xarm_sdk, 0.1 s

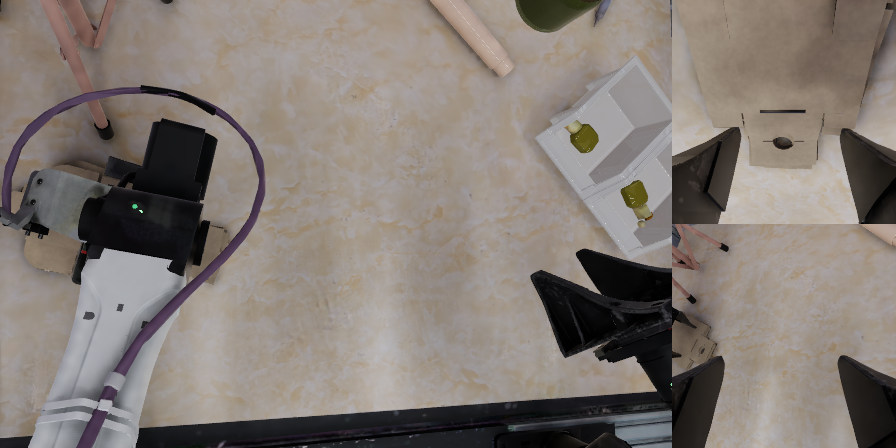R 282 -155 251, 87 37 -33, 22 -88 -43, 91. L 321 254 52, 6 28 -96, 97 -25 -1, 81. Camera 302 199 703, 5 -24 -97, -1 -97 24
right.set_servo_cartesian([282.3, -155.0, 250.8, -127.4, -57.4, -33.9])
right.set_gripper_position(850)
left.set_servo_cartesian([321.0, 254.0, 51.6, -179.5, -16.7, 75.5])
left.set_gripper_position(757)

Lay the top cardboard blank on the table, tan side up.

left.set_servo_cartesian([313.8, 254.9, 38.9, -179.5, -16.8, 75.3])
left.set_gripper_position(740)
